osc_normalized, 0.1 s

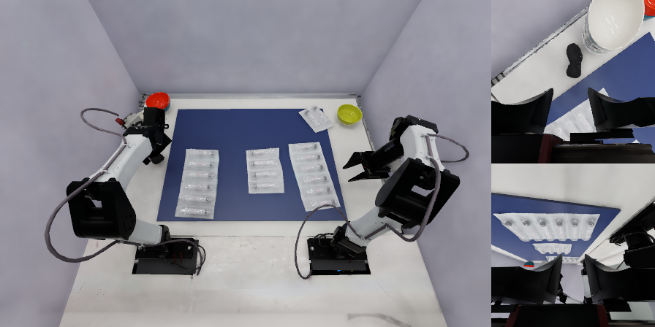R 237 -357 144, -5 30 -95, -99 -15 0, 50. L 334 375 136, 39 57 -73, 83 -56 0, 75. Camera -113 14 851, 48 0 -88, 0 -100 0

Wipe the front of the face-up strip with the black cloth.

done
